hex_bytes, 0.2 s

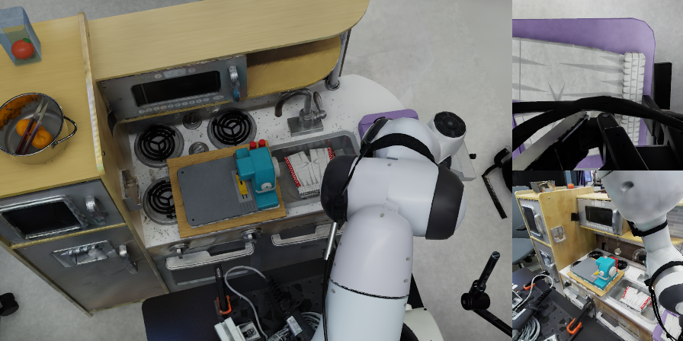R 396 1429 612, 0 100 0, 16 0 -99, 29. Camera 1462, 0 91 42, 100 0 0

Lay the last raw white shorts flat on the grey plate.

80180D7FF7FE80C801FED
